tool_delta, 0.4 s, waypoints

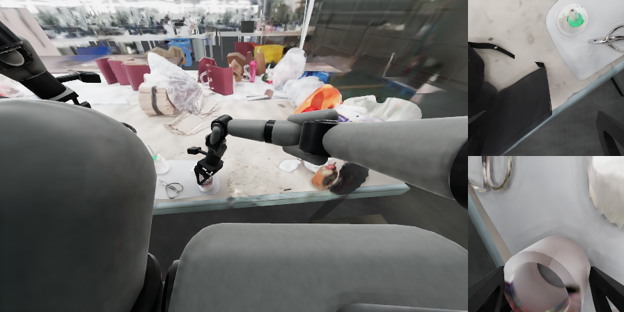R -122 490 348, -39 89 -25, 40 41 82, 68. L -450 233 381, 10 98 16, 82 2 -58, 88. Base. Camera 532, 0 71 70, 100 0 0

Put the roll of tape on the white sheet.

R498500504500500500516 L500500500500500500501
